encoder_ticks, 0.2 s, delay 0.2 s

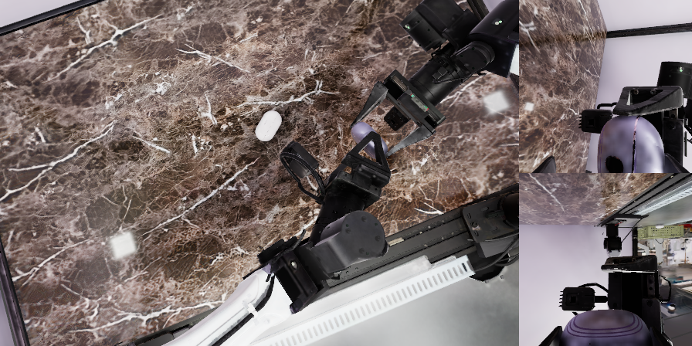R joints 28 93 64 -52 -70 101, 211 -133 194, -33 89 -33, -94 -33 3, 65. L joints -78 110 68 24 -31 -95, 197 -111 185, 67 -69 -28, 14 -25 96, 79. Camera 126 91 766, 17 -7 -98, -37 -93 0
2362,3108,2775,1455,1250,3196,65,1158,3301,2822,2319,1692,969,79

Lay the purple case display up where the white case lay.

2362,3107,2775,1455,1252,3196,60,1102,3458,2891,2621,1413,1024,78
